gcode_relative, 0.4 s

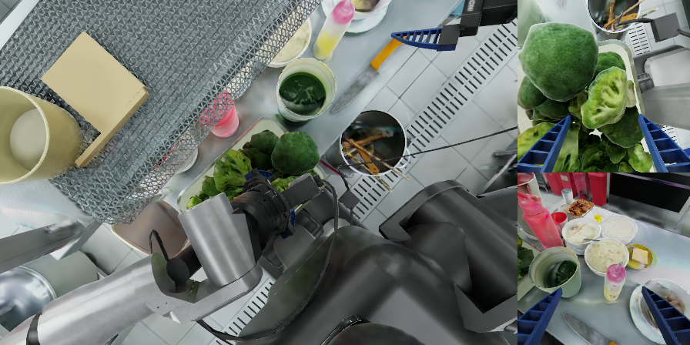R 240 -511 297, 72 40 -57, 49 -87 1, 102. L 165 -103 181, -17 -35 -92, -96 27 7, 84. Camera 247 -113 760, -2 1 -100, -74 -67 1

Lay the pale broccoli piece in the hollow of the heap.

T2 G91 G1 X-4.8 Y-13.0 Z-25.9 A-0.6 B-0.1 C0.2 S84.3
